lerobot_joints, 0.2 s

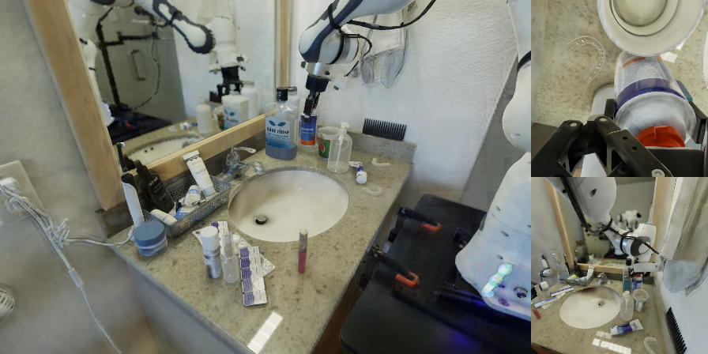R joints -30 34 3 -95 8 135 -54, 638 -304 144, 14 7 -99, -33 94 2, 65. Camera 108 587 489, 55 -66 -50, -77 -64 -1
{"j1.pos": -30.2, "j2.pos": 33.5, "j3.pos": 3.2, "j4.pos": -95.5, "j5.pos": 7.7, "j6.pos": 134.7, "j7.pos": -53.5, "grip.pos": 74}

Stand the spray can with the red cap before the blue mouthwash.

{"j1.pos": -30.1, "j2.pos": 36.2, "j3.pos": 3.4, "j4.pos": -95.5, "j5.pos": 7.9, "j6.pos": 138.7, "j7.pos": -53.6, "grip.pos": 29}
